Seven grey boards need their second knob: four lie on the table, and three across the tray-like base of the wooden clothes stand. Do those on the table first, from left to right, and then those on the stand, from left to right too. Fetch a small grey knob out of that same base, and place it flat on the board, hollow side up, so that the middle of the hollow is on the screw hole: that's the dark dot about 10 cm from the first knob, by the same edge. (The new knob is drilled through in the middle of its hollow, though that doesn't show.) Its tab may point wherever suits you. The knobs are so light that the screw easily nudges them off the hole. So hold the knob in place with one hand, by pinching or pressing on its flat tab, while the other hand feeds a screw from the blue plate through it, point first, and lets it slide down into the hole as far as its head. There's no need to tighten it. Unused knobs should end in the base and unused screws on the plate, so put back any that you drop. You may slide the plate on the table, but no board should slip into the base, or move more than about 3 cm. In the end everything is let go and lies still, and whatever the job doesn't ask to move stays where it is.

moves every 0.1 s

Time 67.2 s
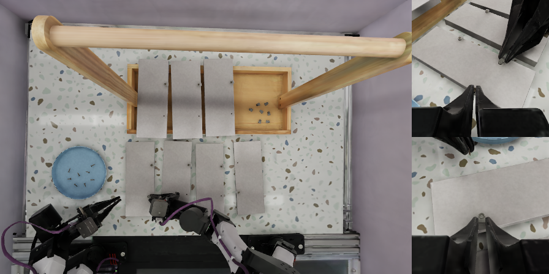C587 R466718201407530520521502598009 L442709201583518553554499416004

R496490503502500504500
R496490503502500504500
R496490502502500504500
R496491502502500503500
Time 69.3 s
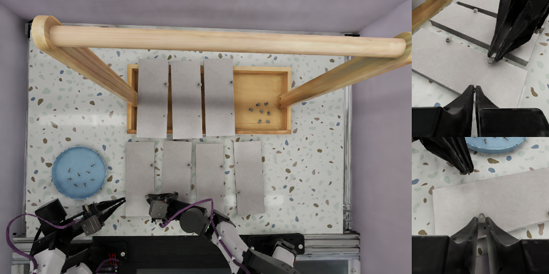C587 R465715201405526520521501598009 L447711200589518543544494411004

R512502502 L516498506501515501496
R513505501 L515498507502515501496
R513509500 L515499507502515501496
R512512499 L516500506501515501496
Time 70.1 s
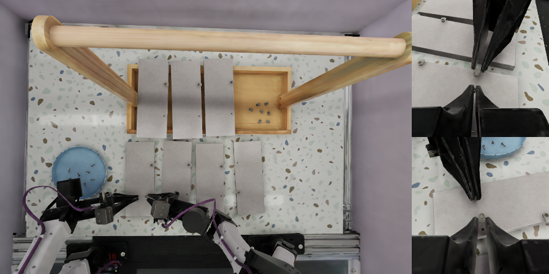C587 R465713202405523520521500598009 L457712202597518515516493402004

R511517499498501497500 L508500502499508500496
R511518499498501496500 L508500501499508500496
R509518499498500496500 L509499500499508500496
R506515500498500497500 L508498501499508500496
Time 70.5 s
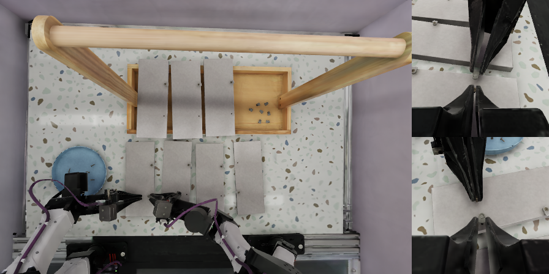C587 R467715202405524520521500598009 L459713202598518506508492401004

R504513499498500497500 L505498501500506500496
R504512499 L502498500500503500496
R504511499 L500498499
R503511499 L500498499
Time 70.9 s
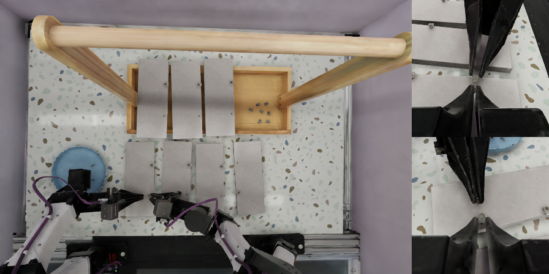C587 R467715202405524520521501598009 L460713202598517503504492400004

R503511499
R503509499 L500498500
R502505499
hold
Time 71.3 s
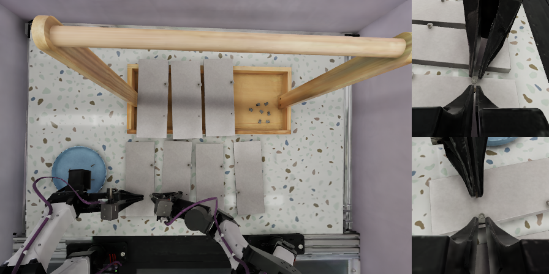C587 R468718202406526520521501598009 L460713202598517503504491400004

L500499502
hold
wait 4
L501500500
R500500500 L502500500
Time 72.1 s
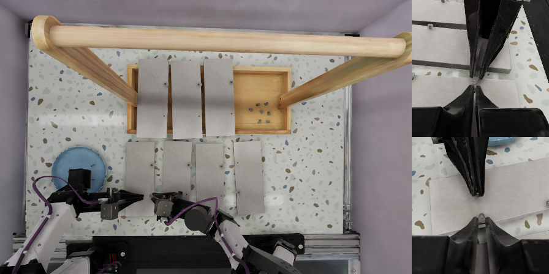C587 R468718202406526520521501598009 L461712202598517502504491400004

L502501500
L503501500
R500501500 L503503499
L504503497
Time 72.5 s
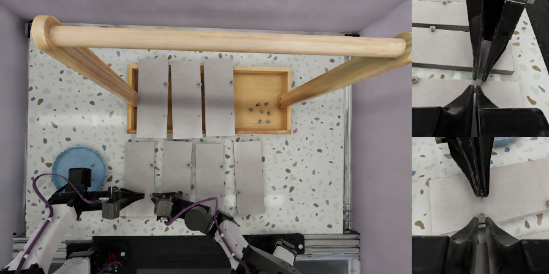C587 R468718202406526520521501598009 L461712203598518502504493400004

L504504496
R500502500 L504504496
L503504496
R500502500 L503504496
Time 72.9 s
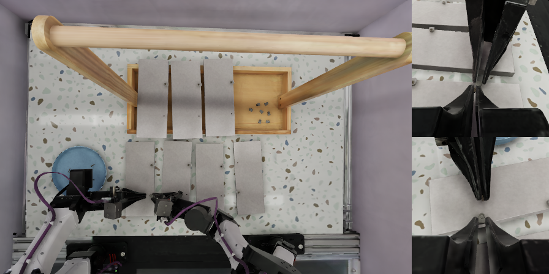C587 R468718202406527520521501598009 L463712203598518502504493400004

L504504496
L504504496
L504503496
L503503497
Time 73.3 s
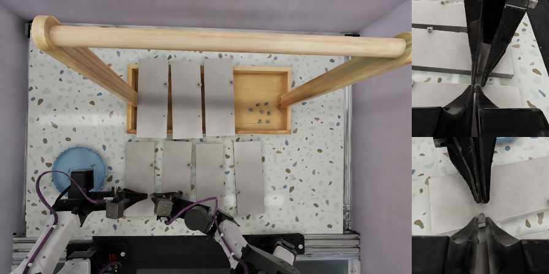C587 R468718202406527520521501598009 L464713203598518502504492400004

L504504497
L504504496
L504504496
L503504497
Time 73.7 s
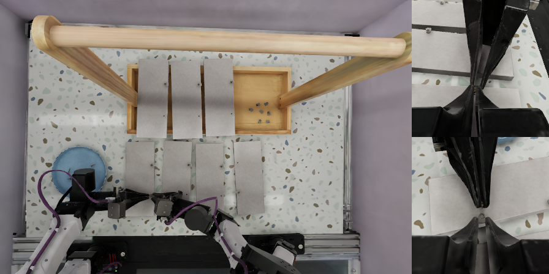C587 R468718202406527520521501598009 L465713202598518502504491400004

L503504498
L503504498
L503505497
L502505497
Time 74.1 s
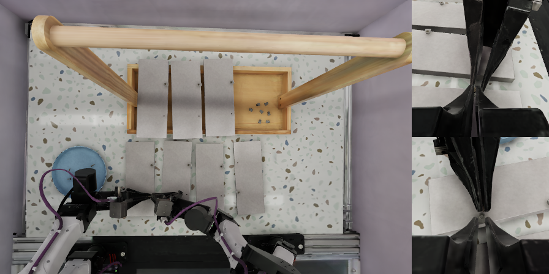C587 R468718202406526520521501598009 L466713202598518502504491400004

L502504497
L501504497
L500503497
L499503497
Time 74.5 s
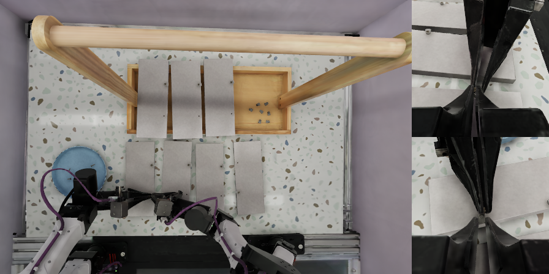C587 R468718202406526520521501598009 L466714203598518502504491400004

L499503496
L499503497
L499502498
hold
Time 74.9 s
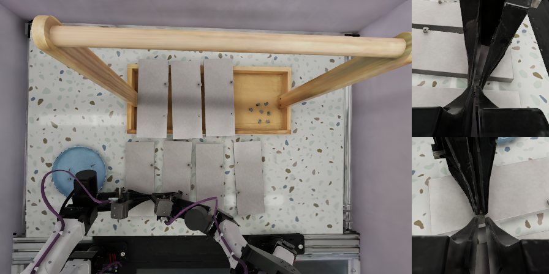C587 R468718202406526520521501598009 L466714202598518503504491401005

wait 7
L500501500
hold
L500503500
L500504500
L500504500
L500505500
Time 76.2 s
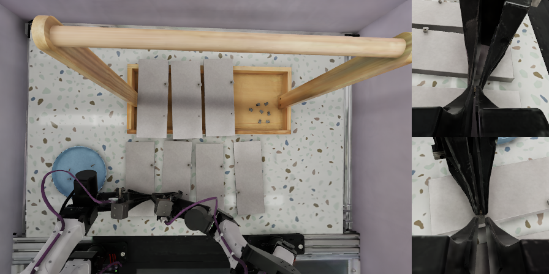C587 R468718202406526520521501598009 L466715202598518503504491400005

L500504500
L500504500
L500503500
L500503500
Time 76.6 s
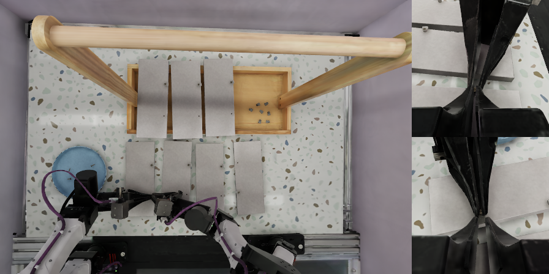C587 R468718202406526520521501598009 L466715201598518503504491401005

L500502500
hold
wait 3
L500500501
hold
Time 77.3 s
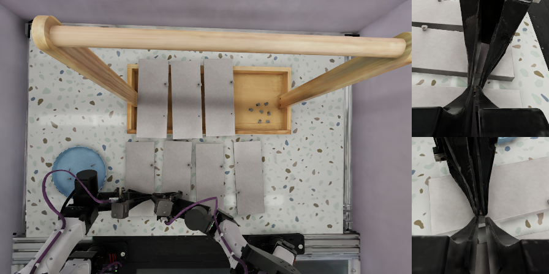C587 R468718202406527520521501598009 L466716201598518502504491400005

L499500502500499500496
L499501502
L499502502
L499503501
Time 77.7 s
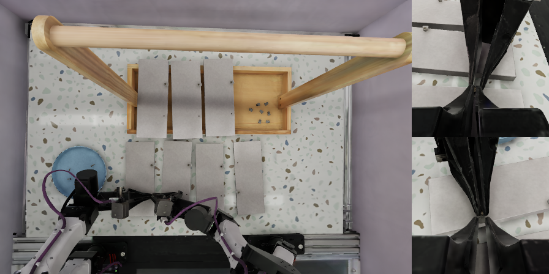C587 R468718202406527520521501598009 L466716202598518503504492400005

L499504501
L499504501
L499503501
L499502501
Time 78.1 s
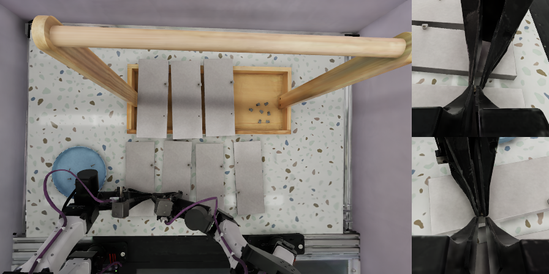C587 R468718202406527520521501598009 L466717202598518503504492400005

hold
hold
hold
hold
